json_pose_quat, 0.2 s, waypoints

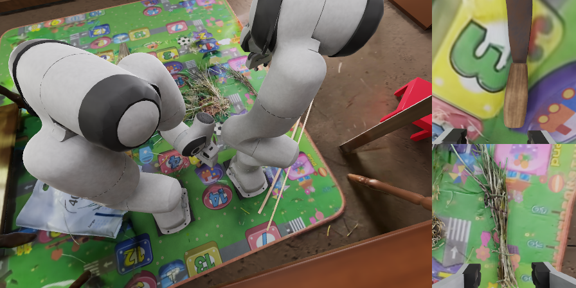R 418 -486 190, 0 1 -100, 13 -99 -1, 46. L 121 3 57, -17 29 -94, -86 -50 0, 49. Camera -139 6 860, 34 -14 -93, -39 -92 0
{"right": {"position": [0.418, -0.486, 0.190], "rotation": [0.006, -0.998, -0.066, 0.000], "gripper": 0.046}, "left": {"position": [0.121, 0.003, 0.057], "rotation": [0.086, -0.854, 0.491, 0.150], "gripper": 0.049}}

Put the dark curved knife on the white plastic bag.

{"right": {"rotation": [0.003, -0.998, -0.070, 0.002], "gripper": 0.047}, "left": {"position": [0.112, -0.010, 0.059], "rotation": [0.088, -0.856, 0.484, 0.158]}}
